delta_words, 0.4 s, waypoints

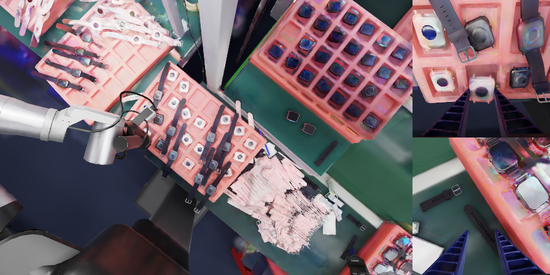R 619 756 -515, 54 81 23, 40 0 -92, 45. L -250 729 -16, 3 100 3, 77 0 -64, 39. Camera 801, -1 100 -4, 100 1 0

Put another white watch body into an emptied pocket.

R right 1 down 5 near 1 tipaway 0 close 1 L right 2 down 6 away 1 ccw 1 close 12
